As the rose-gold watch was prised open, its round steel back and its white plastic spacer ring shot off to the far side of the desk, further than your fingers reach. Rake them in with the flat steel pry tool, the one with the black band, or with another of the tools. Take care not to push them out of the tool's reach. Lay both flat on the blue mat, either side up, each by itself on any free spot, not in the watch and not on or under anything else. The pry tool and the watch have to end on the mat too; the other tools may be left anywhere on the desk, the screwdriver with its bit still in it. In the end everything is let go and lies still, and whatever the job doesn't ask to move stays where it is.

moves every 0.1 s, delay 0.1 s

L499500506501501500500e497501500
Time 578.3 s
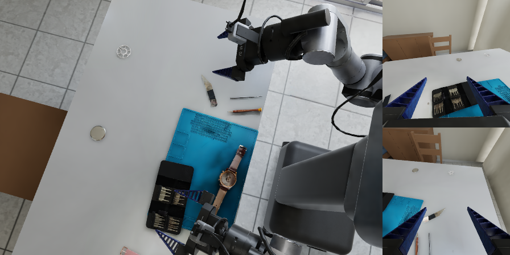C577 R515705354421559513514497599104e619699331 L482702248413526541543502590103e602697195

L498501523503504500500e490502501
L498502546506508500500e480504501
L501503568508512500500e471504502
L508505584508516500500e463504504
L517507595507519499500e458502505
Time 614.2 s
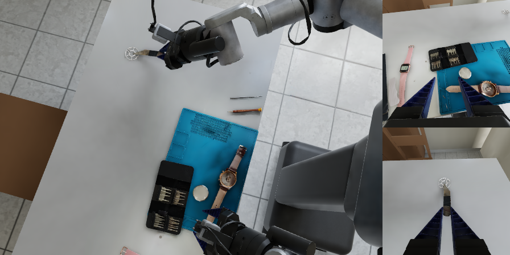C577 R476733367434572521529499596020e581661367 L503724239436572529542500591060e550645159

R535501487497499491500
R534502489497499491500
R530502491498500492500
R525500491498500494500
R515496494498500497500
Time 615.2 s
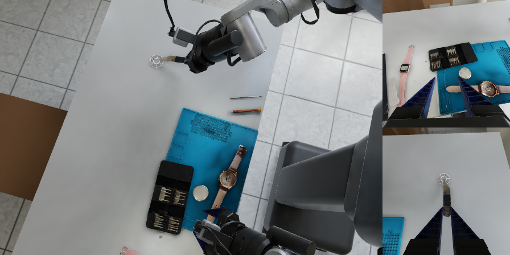C577 R494730361446582516529500596020e588656375 L503724239436572529542500591060e550645159

hold
hold
R503499494
R506500487501500502500
R510502476502500504500
R517505468501500504500
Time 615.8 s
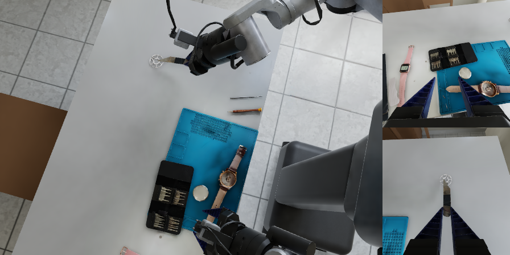C577 R495729357443580519530499595020e589658374 L503724239436572529542500591060e550645159

R522505454501499505500
R524505449502499507500
R528507440502498508500
R530507439502499508500
R530508439501499507500
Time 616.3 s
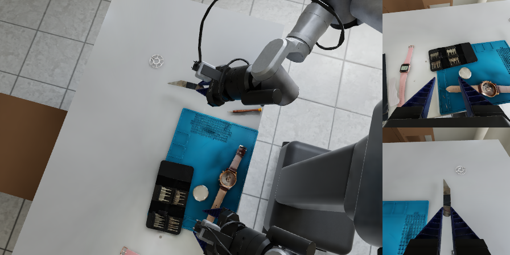C577 R506730332432570523531499595020e590669367 L503724239436572529542500591060e550645159

R528508443502499507500
R524512452502500506500
R522516457501500505500
R516518473501500503500
R512520482501500501500
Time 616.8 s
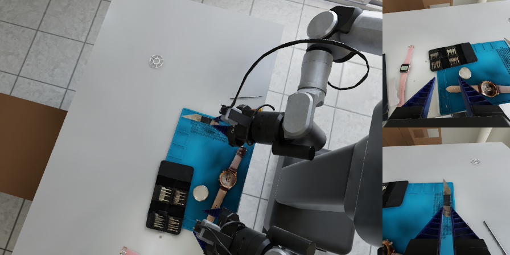C577 R517735308425561524530500595020e590682353 L503724239436572529542500591060e550645159

R505516493
R503514497
R501507501500500500514e508505498
R501503500500500500512e507505499
R501501500499500500507
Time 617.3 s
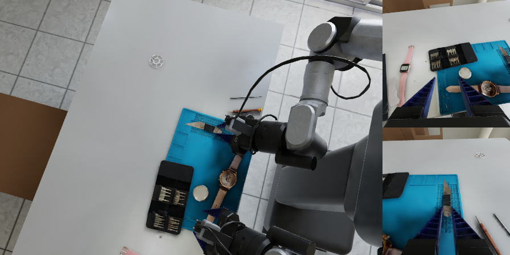C577 R518741307424560525531499595031e592686349 L503724239436572529542500591060e550645159

hold
hold
hold
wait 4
R500496500
R500491500
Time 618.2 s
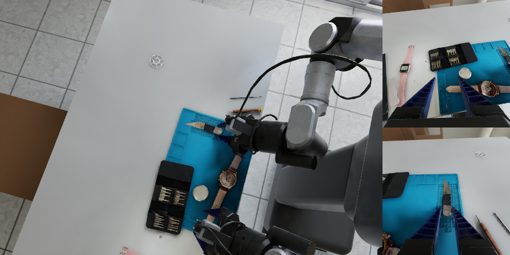C577 R518740306424560524530500595031e592686350 L503724239436572529542500591060e550645159

R496490505
R491490510
R483488520500500499500
R477487526
R468488538500500499507e497483522
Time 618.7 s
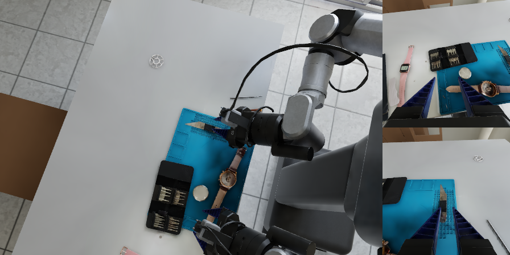C577 R513735314425562524530499595031e591681355 L503724239436572529542500591060e550645159

R464492544499500497507e498481523
R458495554499501497511
R456497555500501498508
R457498557500501498511
R457499556500501498507
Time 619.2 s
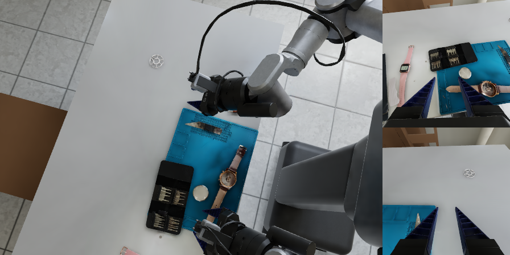C577 R493734338429567521528500596048e588671365 L503724239436572529542500591060e550645159

R458498555500501498509
R461499551500501497506
R467498544500502498507
R473497537
R482499523499500499500
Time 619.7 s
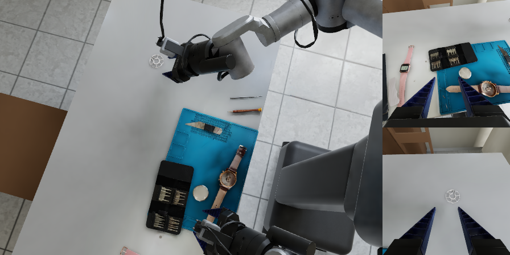C577 R476734361431570521528499596060e582663366 L503724239436572529542500591060e550645159

R487499517
R492499508
R497500502
R500500499
hold
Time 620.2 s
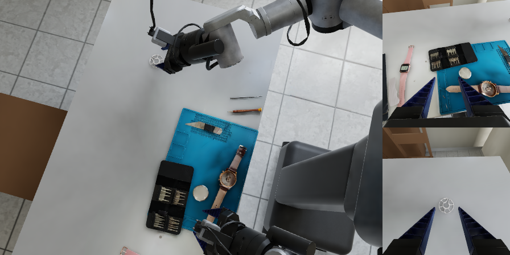C577 R472734365432570520528500596060e579662365 L503724239436572529542500591060e550645159

hold
R498503500
R497507501
R496512502
R495514502
R496512502
R497510502
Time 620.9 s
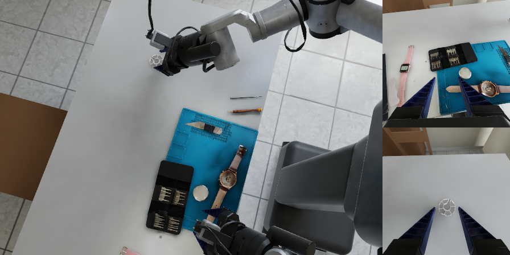C577 R470739365432570520528500596060e577663362 L503724239436572529542500591060e550645159

R498508502
R500507501
R500505501
R500504500
R501503501501501499474
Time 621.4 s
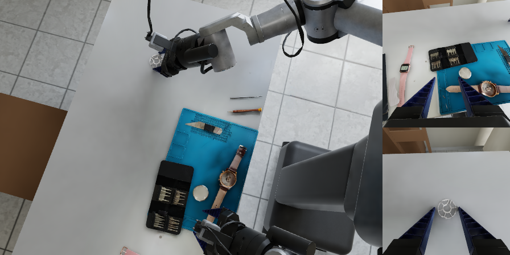C577 R469741366431570520528500596060e576664360 L503724239436572529542500591060e550645159

R502503501500501499474
R502503499500500500485
R503503500500500500494
R503503500500500499494
R502503500500500499494
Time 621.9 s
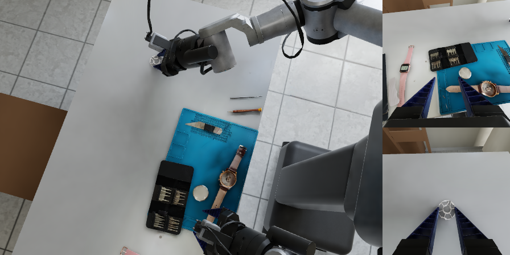C577 R469741366431570521528499596040e576664359 L503724239436572529542500591060e550645159

R502499501500500499504
R502496501
R502492501
R500487500
R498490500
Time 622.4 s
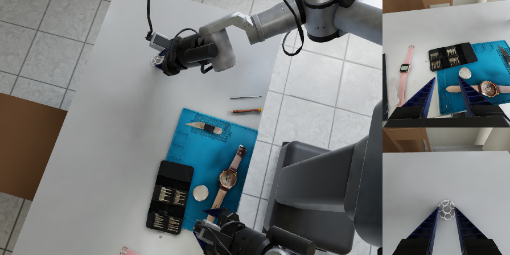C577 R471740366433571521528499596040e576663360 L503724239436572529542500591060e550645159

R497493499
R498496500
R498496500
R498497501
R498497501
R498497501
R498498501
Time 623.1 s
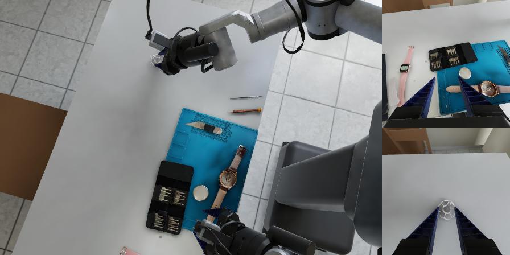C577 R470739366433571521528499596040e577663361 L503724239436572529542500591060e550645159

hold
hold
hold
R502496495500500500508
R505492490
R509488479500497500500
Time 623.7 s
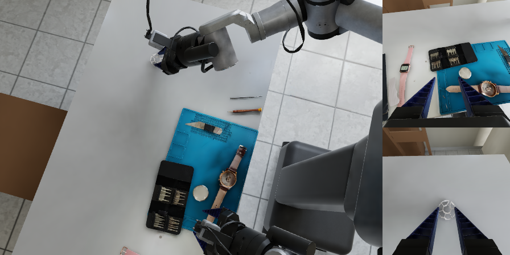C577 R470736364432570521528499596041e577662362 L503724239436572529542500591060e550645159

R514488472500496500500
R519490460499495500500
R523493452499495500500
R527497445500494499500
R529501441500493499500
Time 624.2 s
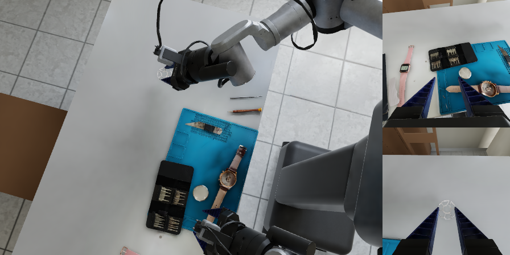C577 R479730345430570516522499598041e581664365 L503724239436572529542500591060e550645159

R530504438499492499500
R531504439499493499500
R531504440500493499500
R530504438500493499500
R529505442499493499500
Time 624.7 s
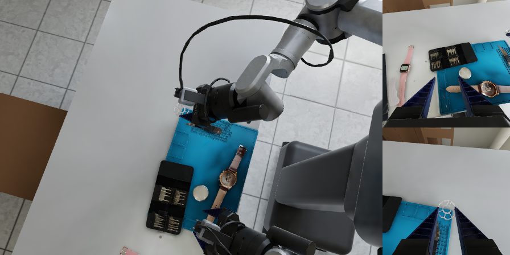C577 R493731314429570508510499599041e581670359 L503724239436572529542500591060e550645159

R528506445499493499500
R525511455500495499500
R522516460500495499500
R516519474500497499500
R511520483
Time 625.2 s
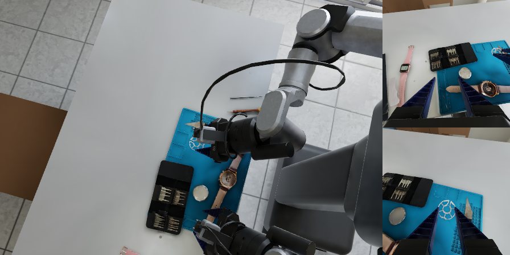C577 R503735292429570501501500600041e579676350 L503724239436572529542500591060e550645159

R506517493
R504515497
R502509501
R503505500
R503502499
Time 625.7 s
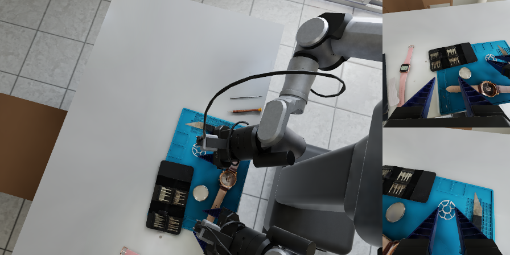C577 R504740291429570502501499600041e580679347 L503724239436572529542500591060e550645159

R503502499
R503503499
R502502499
hold
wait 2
R500500500500499500517
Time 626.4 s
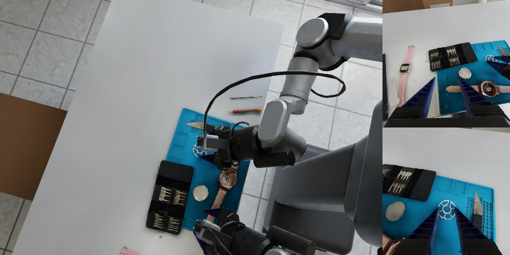C577 R505741291429570501501499600041e581679347 L503724239436572529542500591060e550645159

R500500500500499500517
R500500500500500500511
hold
hold
hold
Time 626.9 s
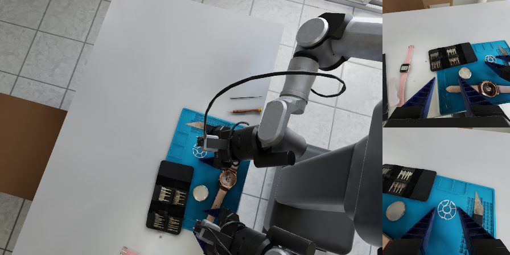C577 R504741291429570501501499600058e580679347 L503724239436572529542500591060e550645159

hold
R500496500
R500491500
R499486499
R497483501
R499477501
R500471501
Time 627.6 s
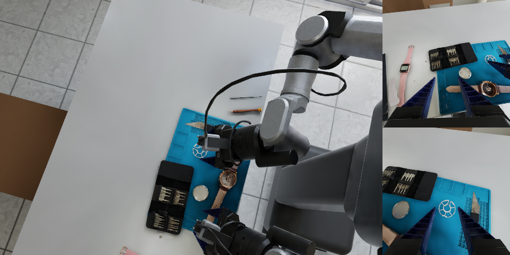C577 R506735291430571501501499600058e579677348 L503724239436572529542500591060e550645159

R503470500
R506473502
R507480502
R506486502
R503492501
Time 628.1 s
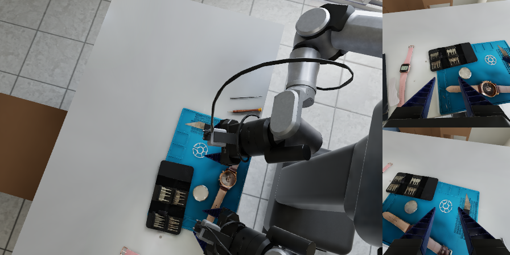C577 R509724292429571501501499600058e578675350 L503724239436572529542500591060e550645159

R500496500
R498498500
R498498500
R498498500
R498498500
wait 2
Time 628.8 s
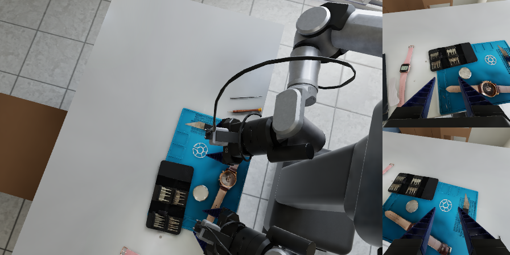C577 R509723292429571501501499600058e578674351 L503724239436572529542500591060e550645159

hold
hold
hold
hold
hold
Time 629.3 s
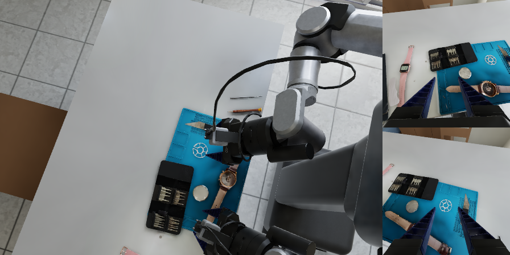C577 R509723292429570501501499600058e578674351 L503724239436572529542500591060e550645159

hold
hold
hold
hold
hold
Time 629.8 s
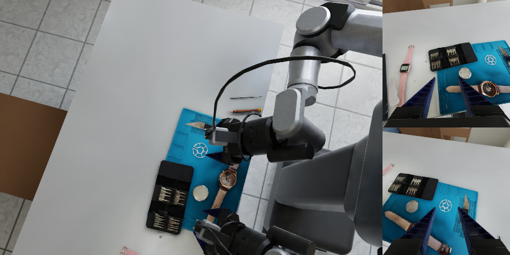C577 R509723292429570501501499600058e578674351 L503724239436572529542500591060e550645159

done
